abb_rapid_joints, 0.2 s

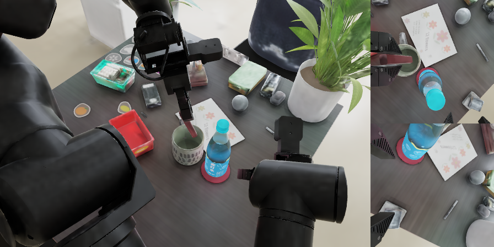R joints 17 -59 -18 -130 -42 71 31, 387 -332 109, 34 34 -88, 63 -77 -6, 96. L joints 75 165 74 -103 161 36 62, 349 -92 199, 14 -11 -98, -64 -77 -1, 20. Camera -5 -427 790, 44 42 -79, 70 -72 0
T_ROB_R: MoveAbsJ [17.2,-59.4,-17.5,-129.9,-41.7,71.1,31.4], vmax, fine, tool0;
T_ROB_R: g_MoveTo 95.7;
T_ROB_L: MoveAbsJ [75.2,164.8,74.3,-103.5,160.5,36.4,62.2], vmax, fine, tool0;
T_ROB_L: g_MoveTo 19.8;

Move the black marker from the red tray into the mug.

T_ROB_R: MoveAbsJ [-0.1,-61.4,-5.0,-123.4,-43.8,81.0,27.8], vmax, fine, tool0;
T_ROB_R: g_MoveTo 96.4;
T_ROB_L: MoveAbsJ [80.4,165.0,73.7,-102.6,155.7,35.6,62.0], vmax, fine, tool0;
T_ROB_L: g_MoveTo 0.1;
